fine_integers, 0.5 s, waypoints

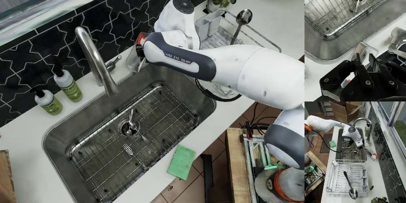R 590 -470 364, 37 -16 -91, 92 22 33, 30. Camera 514 107 1043, 4 -47 -88, -100 -7 -1
59017,-46979,36385,17425,21107,1615,3001

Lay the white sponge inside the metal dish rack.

59896,-49807,36473,20897,17862,5664,4340
